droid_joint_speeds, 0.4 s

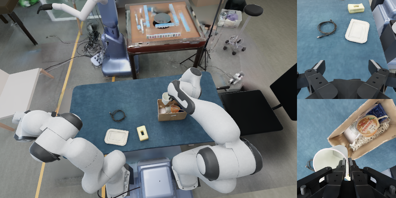R joints 11 -24 -12 -145 15 124 -10, 424 -202 299, 7 30 -95, -67 -70 -26, 5. L joints 36 19 19 -112 -30 89 111, 348 547 197, 1 -71 -71, -100 -2 0, 85. Camera -101 -3 1233, 50 -3 -86, -11 -99 -3

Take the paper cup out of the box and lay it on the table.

[-0.01, -0.06, 0.01, -0.05, -0.01, -0.01, 0.01, 0.94, 0.00, 0.00, 0.00, 0.00, 0.00, 0.00, 0.00, 0.00]
